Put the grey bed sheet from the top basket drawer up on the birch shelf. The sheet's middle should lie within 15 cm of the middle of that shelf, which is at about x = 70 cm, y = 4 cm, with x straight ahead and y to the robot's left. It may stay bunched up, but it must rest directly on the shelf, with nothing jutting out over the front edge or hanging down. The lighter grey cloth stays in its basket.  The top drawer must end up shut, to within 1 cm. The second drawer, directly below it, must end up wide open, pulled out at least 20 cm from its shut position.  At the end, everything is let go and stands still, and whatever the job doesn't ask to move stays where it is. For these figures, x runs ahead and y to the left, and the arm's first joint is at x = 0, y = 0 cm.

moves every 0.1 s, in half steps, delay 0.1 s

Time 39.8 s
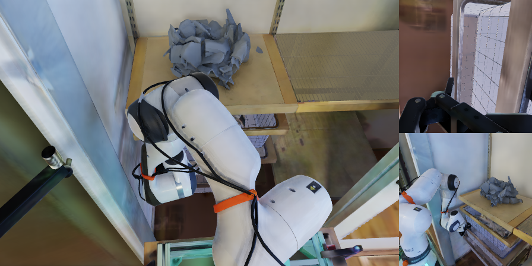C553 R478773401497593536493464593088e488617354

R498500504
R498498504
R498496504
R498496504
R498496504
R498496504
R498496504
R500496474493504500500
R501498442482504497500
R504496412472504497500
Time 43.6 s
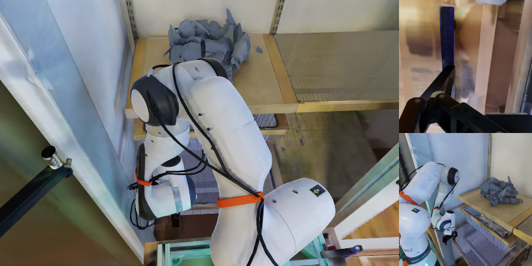C553 R479773347500599484492516598088e493603354

R518476439488502496500
R517476442488502496500
R518476446490502495500
R518478458492502495500
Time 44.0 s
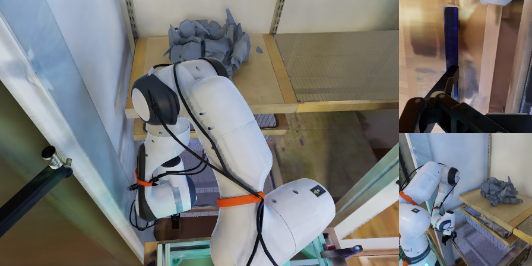C553 R479772344500598481493519598088e493603354

R516482473
R512488490
R507496500
R503502508
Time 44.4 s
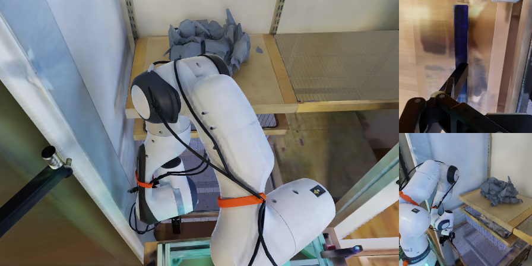C553 R481769339502597477494523597088e493600353

R501506509
R499508510
R499508510
R498486523
R497464537
R498428546
R496394550
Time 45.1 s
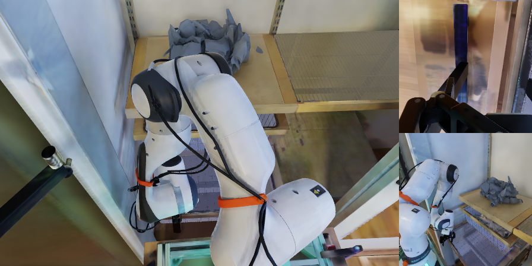C553 R482767341502597478494522597088e494597352

R497370547
R498358542
R501390528
R502428515
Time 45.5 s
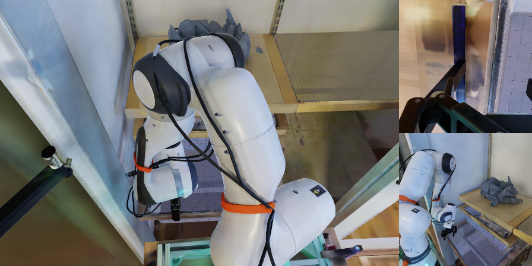C553 R481750348501597477494523597088e499582345

R500464504
R501488502
R498498504
R495500508
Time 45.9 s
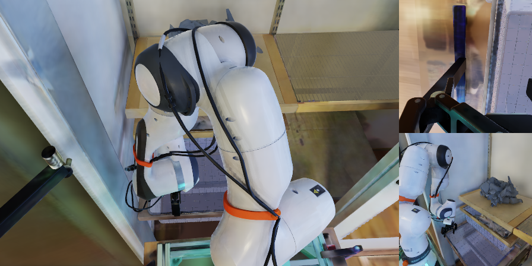C553 R482746347502597477494523597088e501575340

R494500509
R493500507
R493500507
R494500509
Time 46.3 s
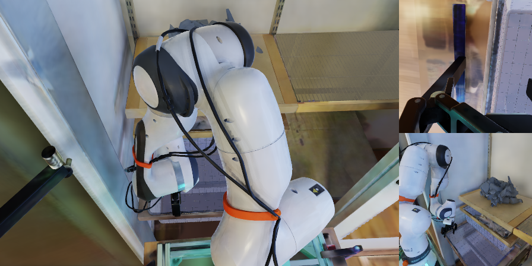C553 R482746348502597478494522597088e501576340

R495500508
R496500505
hold
hold
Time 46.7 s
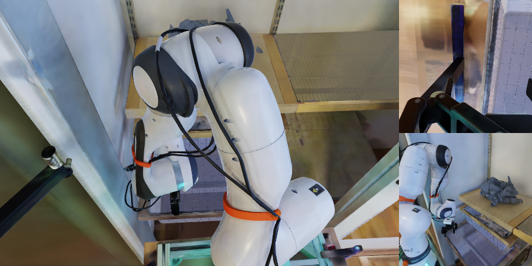C553 R481746349502598479494521597088e500575340

hold
hold
hold
hold
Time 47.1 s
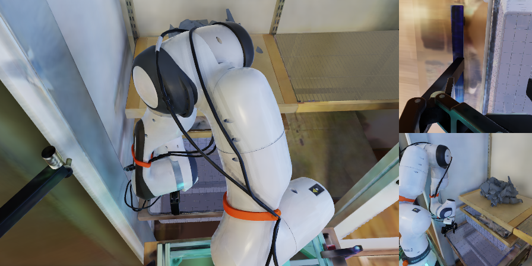C553 R481746349502598479494521598088e500575340

hold
hold
hold
hold
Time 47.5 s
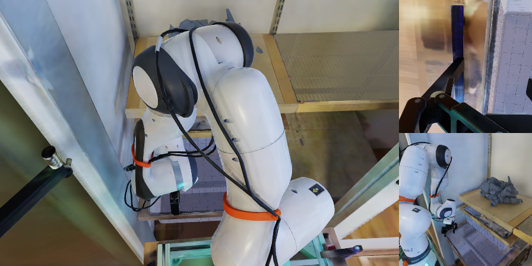C553 R481746349502598479494521598088e500575340

hold
hold
hold
hold
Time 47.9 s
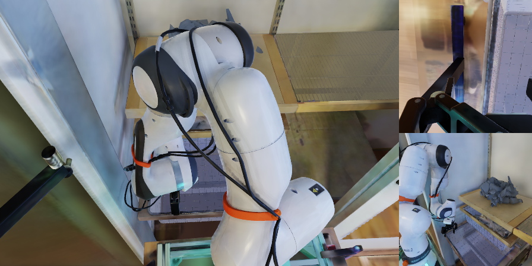C553 R481746349502598479494522597088e500575340

done
